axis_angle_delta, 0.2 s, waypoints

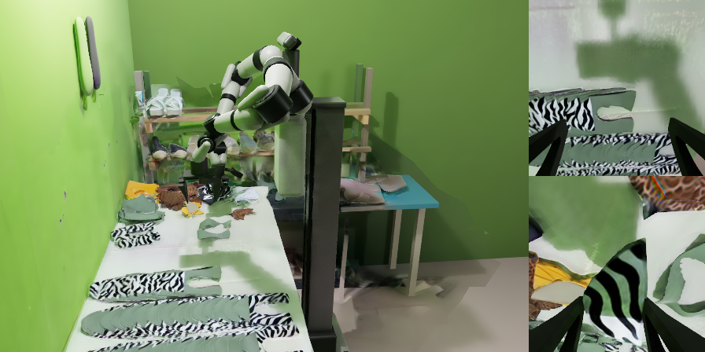R 307 -161 96, 17 -3 -98, -40 91 -10, 50. L 339 187 225, -3 0 -100, -100 -2 3, 89. Base. Camera 272 1614 818, -9 -94 -34, -100 9 0

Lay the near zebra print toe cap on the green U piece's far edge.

right position: 2.0 5.3 -0.8; rotation: -0.07 0.15 0.99 25.3; gripper: 4.5
base: -0.1 0.0 0.0
